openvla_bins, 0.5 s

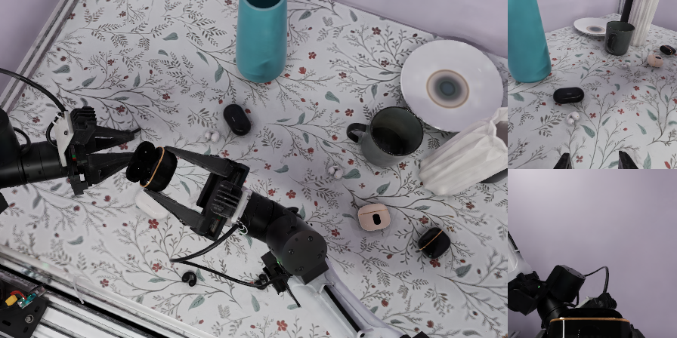R -110 5 517, -83 -43 -34, 42 -90 12, 54. L -194 -34 648, 91 -19 36, 31 89 -34, 32. Camera 757, 0 -27 -96

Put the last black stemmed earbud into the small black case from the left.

127 129 128 127 128 128 135 99 117 163 125 98 89 87
